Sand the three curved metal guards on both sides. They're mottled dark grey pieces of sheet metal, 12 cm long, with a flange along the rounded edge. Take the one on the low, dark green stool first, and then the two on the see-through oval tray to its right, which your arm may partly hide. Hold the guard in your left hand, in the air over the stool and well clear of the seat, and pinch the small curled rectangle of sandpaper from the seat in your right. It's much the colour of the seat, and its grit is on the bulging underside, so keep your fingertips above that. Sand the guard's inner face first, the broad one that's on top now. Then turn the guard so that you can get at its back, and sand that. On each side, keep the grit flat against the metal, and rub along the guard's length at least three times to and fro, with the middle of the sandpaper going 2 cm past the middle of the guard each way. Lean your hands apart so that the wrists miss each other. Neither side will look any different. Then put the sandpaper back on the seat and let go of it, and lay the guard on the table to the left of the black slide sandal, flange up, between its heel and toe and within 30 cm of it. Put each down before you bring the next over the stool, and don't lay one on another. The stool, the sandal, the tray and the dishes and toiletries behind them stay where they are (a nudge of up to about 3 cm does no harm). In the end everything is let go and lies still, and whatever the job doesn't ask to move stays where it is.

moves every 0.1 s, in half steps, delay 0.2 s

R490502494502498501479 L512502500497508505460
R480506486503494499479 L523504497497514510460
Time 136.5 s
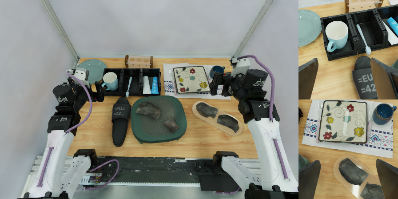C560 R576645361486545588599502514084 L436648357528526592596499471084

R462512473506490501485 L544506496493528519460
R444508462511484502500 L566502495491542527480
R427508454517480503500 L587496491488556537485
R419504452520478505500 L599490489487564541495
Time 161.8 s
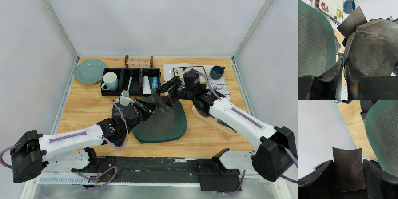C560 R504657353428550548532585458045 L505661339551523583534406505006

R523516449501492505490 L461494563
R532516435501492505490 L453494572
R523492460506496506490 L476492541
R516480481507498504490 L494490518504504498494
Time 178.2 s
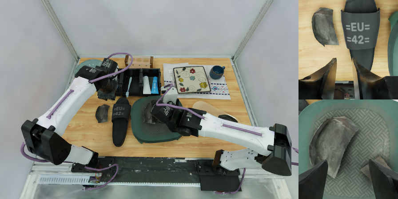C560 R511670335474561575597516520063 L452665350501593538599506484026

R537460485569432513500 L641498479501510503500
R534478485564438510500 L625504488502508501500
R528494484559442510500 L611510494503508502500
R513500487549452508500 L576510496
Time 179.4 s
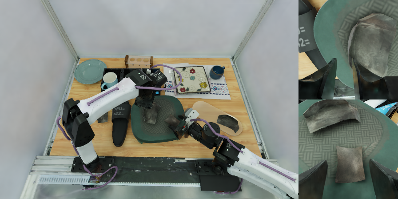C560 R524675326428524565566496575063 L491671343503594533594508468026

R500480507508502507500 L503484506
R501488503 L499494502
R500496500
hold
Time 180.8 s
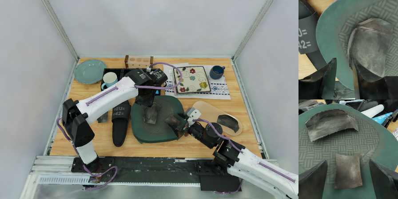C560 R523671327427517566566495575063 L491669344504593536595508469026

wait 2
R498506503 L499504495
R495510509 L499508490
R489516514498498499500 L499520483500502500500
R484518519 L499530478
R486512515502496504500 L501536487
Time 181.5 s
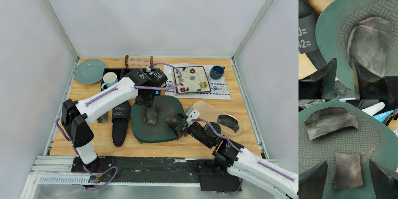C560 R523673327427520566566495575063 L491669343504593536595508468026

R487508506505496508500 L504534498
R491498499508494510500 L507530509
R494492499510496511500 L506528510
R496496495508496507500 L505524512
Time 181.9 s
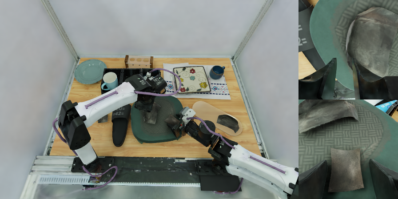C560 R522680330429524566567495574063 L490674340504594535594508467026

R496498495504496505500 L503520511
R498500496 L501516510
R498502496 L499514509
R496502495 L498512508
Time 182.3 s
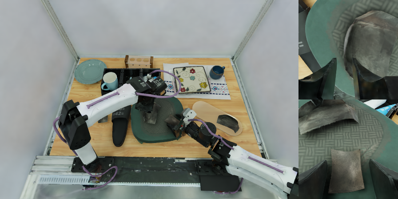C560 R522679330428520566567496574063 L491676341505593536594508467026

R498502496 L499510506
R498500496 L499510506
R498498496 L497510505
R498498496 L497508505
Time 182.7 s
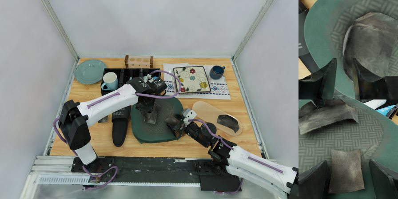C560 R522679330428519566567496574063 L492677341505593536594507467026

R498500496 L498506503
R498500496 L498504503
R499502497 L498504503
L496504502
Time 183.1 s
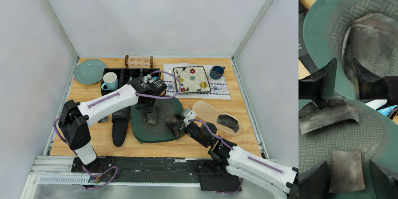C560 R522679329427519566566496575063 L492678341505593536594507467026

L497502501
L497502501
hold
hold
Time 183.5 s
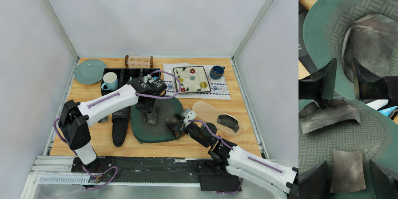C560 R521679329426519565565496576063 L492678341505593537594507468026

R500502500500500500491 L497512501
R500502500500500500491 L496522502
R502502501500502500486 L496524502497502501490
R502502501500502500492 L499520502500502500490
R503502502500502500490 L500516500500502500485
R502500501500502500495 L499514497497502501492
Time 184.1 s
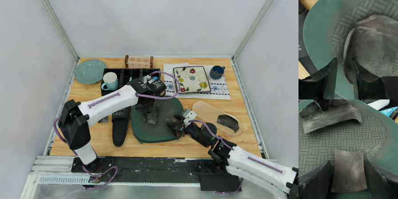C560 R521679329426519564565496576053 L491679341505593537594508468024

R502500501500502500492 L499512497497502501486
R502500501500502500493 L498510496496502502491
R503500502500502500483 L498510496496502502494
R502500504500502500483 L498510496496502502494
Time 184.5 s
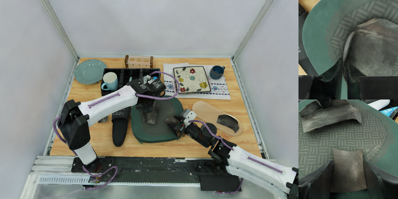C560 R521680329426519564565496576045 L491680342506593537595507468006

R500484504498500499460 L499490497496506502494
R497468505497500498460 L503468499496508502494
R492432509495498497460 L512430507496526502494
R486398512494494499490 L526394515497542501494
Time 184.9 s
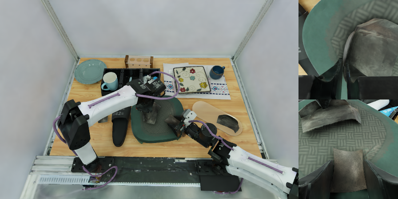C560 R521680329426519564565496576045 L491680342506593537594507467006

R480358518495492501490 L540386523499558497494
R476344516491488499490 L540398519498566499494
R473348510486484496490 L528434507494560503494
R473360507482482494490 L521458501492552505494
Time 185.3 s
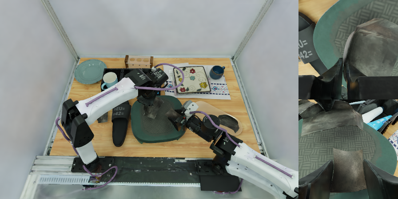C560 R521664332427519565566496575045 L495667346512592537587508452006

R462416513479480492490 L513476494494536503494
R454466519477478491490 L510480492496522500494
R456514516481480493490 L510480494498512496494
R464526509486482496490 L514480496499508495494
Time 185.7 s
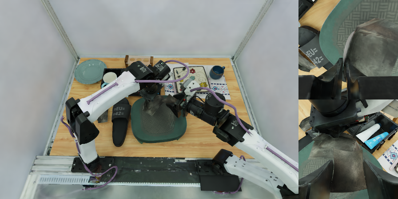C560 R516644337425524561563499578045 L497662348516593532575509434006

R476500497495486504490 L514480499500504493494
R484482495500490507490 L514482499500504493494
R486476496502492508490 L513484498500502493494
R488476497502494508490 L508490498
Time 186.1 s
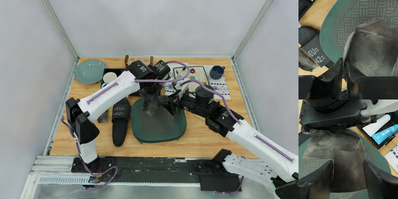C560 R513651339424534554559503581045 L497661347517594530572509432006

R488476497502494508490 L504496498
R488476500503494506490
R488476500503494506490
R492476502503496506490
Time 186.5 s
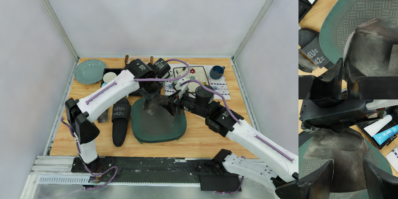C560 R512651339423534553558504582045 L498659347519593531572508431006

R494474503505498508490
R496476502506500506490
R499484502
R500492500
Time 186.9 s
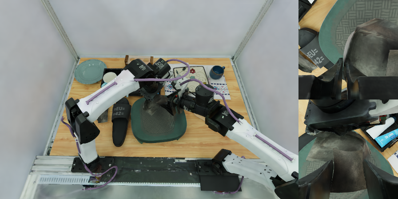C560 R511649339421533552556504583045 L498660347519593530572508431006

hold
hold
hold
hold
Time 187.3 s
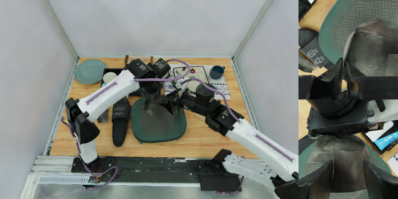C560 R511648339420531552556504583045 L498660347519593530572508431006

R497516517
R491532534
R488548537
R488566532
R469574486492498493490
R451574445488498488490
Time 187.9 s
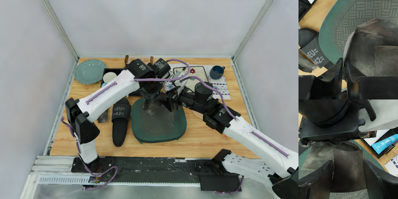C560 R509649343421529554557503582045 L498660347519593530572508431006

R434562419489498487490
R431560413489500487490
R466554452491508488490
R493548489494514490490
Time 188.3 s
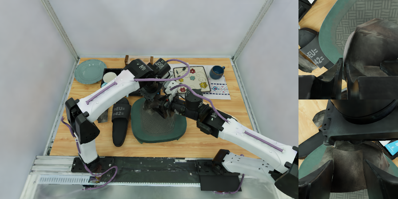C560 R500653334418531549552504585045 L498660347519593530572508431006

R536540538495516492490
R562536567497512494490
R584538587494508494490
R587538581494498494490
